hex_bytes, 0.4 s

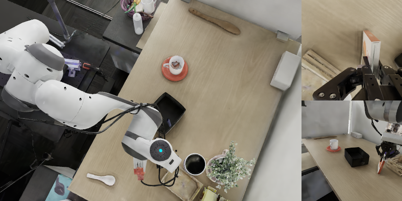R 18 1212 83, -1 100 5, -8 -5 100, 14. Camera 1292, -1 97 26, 100 1 0

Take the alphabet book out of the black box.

8007FC7F97FB80D806FFE
